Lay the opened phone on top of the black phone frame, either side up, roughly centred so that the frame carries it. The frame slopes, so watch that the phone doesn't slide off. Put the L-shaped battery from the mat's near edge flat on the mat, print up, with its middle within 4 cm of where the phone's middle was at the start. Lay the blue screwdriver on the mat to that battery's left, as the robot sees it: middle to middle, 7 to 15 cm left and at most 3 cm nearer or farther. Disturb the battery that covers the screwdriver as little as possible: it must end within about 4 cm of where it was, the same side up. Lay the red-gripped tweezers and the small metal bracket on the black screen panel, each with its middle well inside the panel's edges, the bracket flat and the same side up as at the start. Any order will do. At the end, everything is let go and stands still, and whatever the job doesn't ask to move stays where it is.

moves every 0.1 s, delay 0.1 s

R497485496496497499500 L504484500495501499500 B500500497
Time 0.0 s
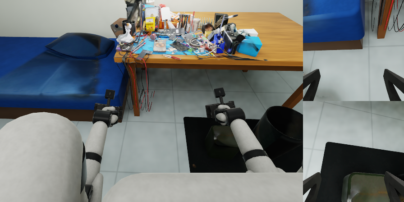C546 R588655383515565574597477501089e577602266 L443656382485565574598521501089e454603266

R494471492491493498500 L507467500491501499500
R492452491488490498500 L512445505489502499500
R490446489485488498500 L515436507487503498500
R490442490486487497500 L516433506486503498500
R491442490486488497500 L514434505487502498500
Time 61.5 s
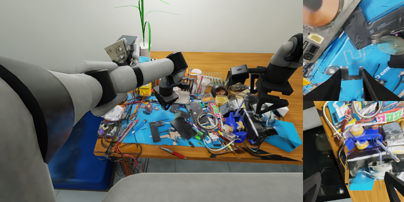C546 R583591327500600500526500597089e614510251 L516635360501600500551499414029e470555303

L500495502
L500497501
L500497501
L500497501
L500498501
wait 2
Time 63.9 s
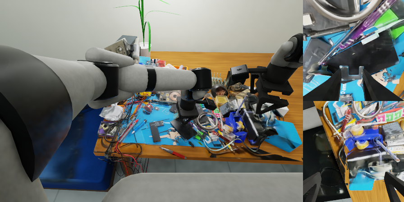C546 R583591327500600500526500597089e614510251 L535635340500600498506498400029e473548303

L501509501
L502508500
L502505500
L501505501
L500505502
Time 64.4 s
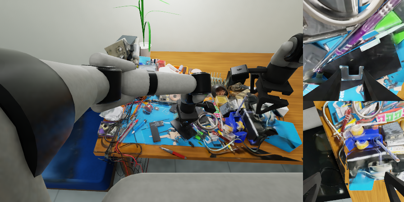C546 R583591327500600500526500597089e614510251 L535639340500600498506498400029e474551303

L500504501501501500514
L500502501501501500508e502496500
L500501502501500500506e502495500
hold
L501498502
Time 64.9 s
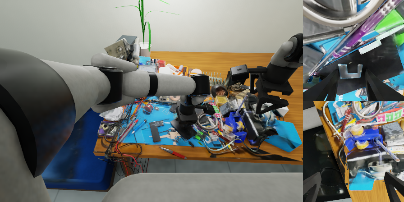C546 R583591327500600500526500597089e614510251 L535641340500600498506498400038e475551303

L501498501
hold
hold
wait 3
L500487498
L499475496
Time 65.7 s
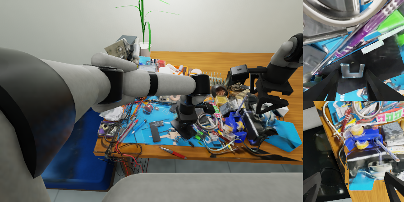C546 R583591327500600500526500597089e614510251 L535640340500600498506498400038e474550303

L492478483501507500485
L484489474501512500485
L480498475500510501492
L481501474499509501500
L483499471500511500500
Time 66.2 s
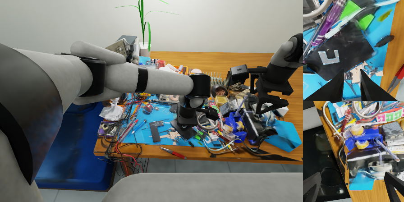C546 R583591327500600500526500597089e614510251 L532633330501600499491499400022e467544302

L483500468500512500500
L482500472501511501500
L485499477501510501500
L488499481501508500500
L490499486501506500500
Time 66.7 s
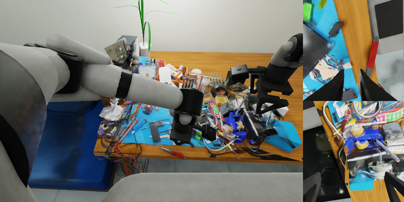C546 R583591327500600500526500597089e614510251 L525634315501600498472499404022e458540300

L491500489501505500500
L494503493501504500500
L496505496
L497506497
L498506497500501500500
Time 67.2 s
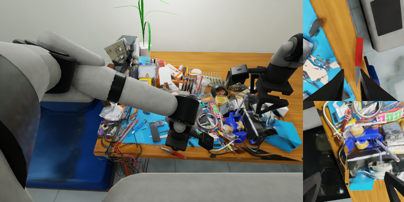C546 R583591327500600500526500597089e614510251 L523635310501600499466500406022e456538299

L497508496
L497508496500502500500
L497506498
L497504499
L498502501
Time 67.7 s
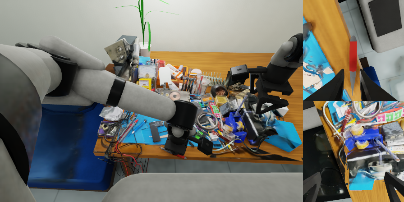C546 R583591327500600500526500597089e614510251 L522638308501600499463499407022e456540298

L498501501
L498501501
L498501501
hold
hold
hold
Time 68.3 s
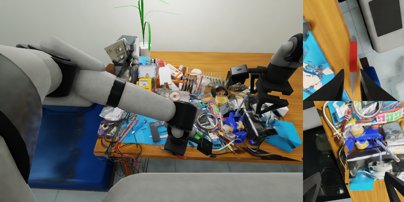C546 R583591327500600500526500597089e614510251 L522638308501600499463500407022e456540298

hold
L498501500
L496502499500501501500
L496506499
L499509500
L501507500
L501504498
L503500499
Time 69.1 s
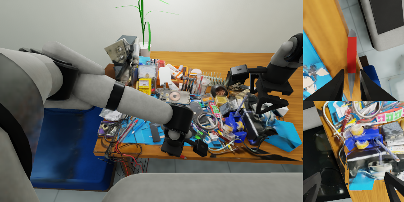C546 R583591327500600500526500597089e614510251 L519642309499600499464499407022e455542298

hold
L501499500500500500478
L502499499500500500478
L502499499500500500490
L501499499500500499491
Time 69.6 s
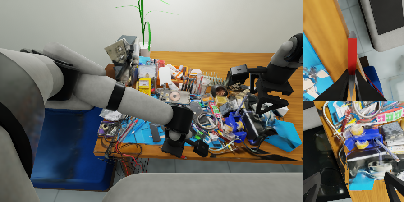C546 R583591327500600500526500597089e614510251 L520642309500600499464499407009e456542298

L500499499500500500491
L500499499500500500491
L500491499
L500483499
L501477500
L498477501
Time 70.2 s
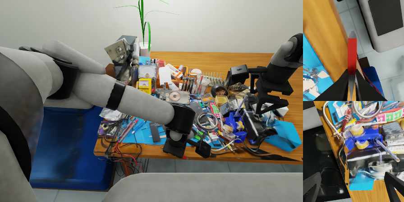C546 R583591327500600500526500597089e614510251 L521640307500600499462499407009e456541298

L499485502
L499493500
L499497500
L499497499
L499497499
L499497499
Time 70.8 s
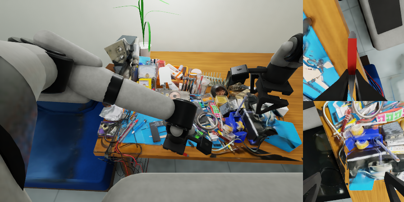C546 R583591327500600500526500597089e614510251 L521636308500600500462500407009e455537298

L500498499
L500498500
L500498500
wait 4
L505499511500503500491
L511499522500506500491
L513498536501508500491
L518497535501510499491
